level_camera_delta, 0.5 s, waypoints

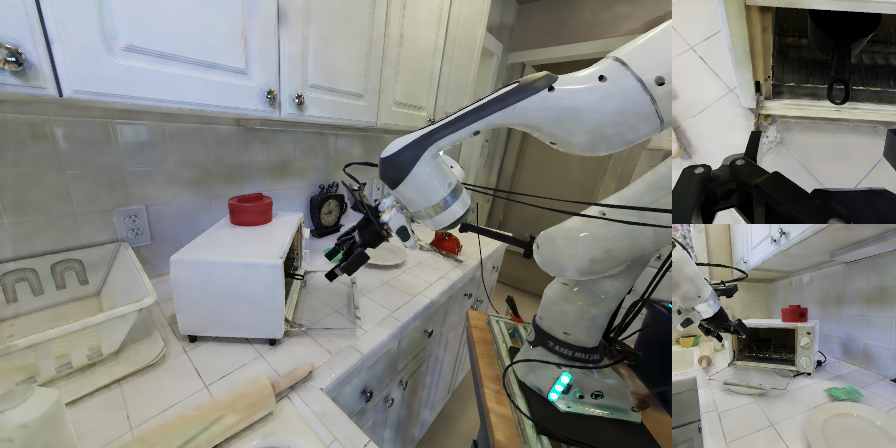R -8 293 556, -72 70 -1, -5 -4 100, 88. Camera 447, 1 32 95, 100 -5 0

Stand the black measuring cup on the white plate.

R496506520496516505499
